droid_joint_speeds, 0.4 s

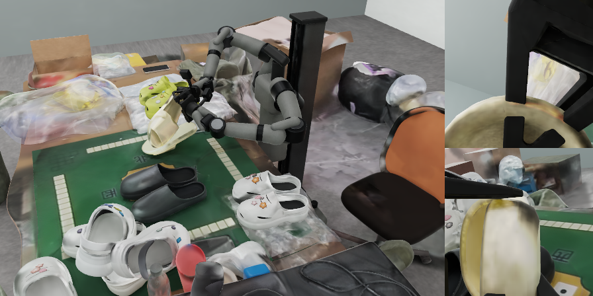R joints -107 43 -102 -115 110 -37 10, 469 45 238, 77 64 7, 64 -75 -20, 10. L joints -51 68 -39 -114 19 -36 -21, 463 54 244, 31 -95 -2, -38 -10 -92, 87. Camera 798 1497 1013, -28 -78 -56, -94 34 0

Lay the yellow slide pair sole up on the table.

[0.00, 0.00, 0.00, 0.00, 0.00, 0.00, 0.00, 1.00, 0.00, 0.00, 0.00, 0.00, 0.00, 0.00, 0.00, 0.00]
